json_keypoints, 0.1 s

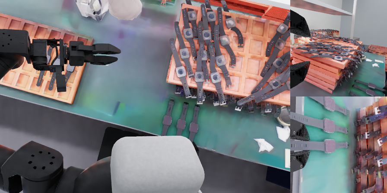R 185 -183 11, 85 0 -53, 0 -100 0, 21. L 414 191 325, 30 -90 -30, -20 25 -95, 54. Camera 156 24 1122, 17 4 -98, 24 -97 0
{"right": {"points": [83.2, -183.3, 74.7, 184.8, -162.4, 10.9, 184.9, -203.7, 10.8]}, "left": {"points": [378.3, 299.9, 361.1, 407.2, 200.6, 289.9, 421.7, 182.1, 359.9]}}

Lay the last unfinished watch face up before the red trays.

{"right": {"points": [85.3, -182.8, 75.1, 186.6, -153.1, 11.0, 186.8, -211.7, 11.0]}, "left": {"points": [378.2, 299.9, 361.1, 407.2, 200.7, 289.8, 421.7, 182.1, 360.0]}}
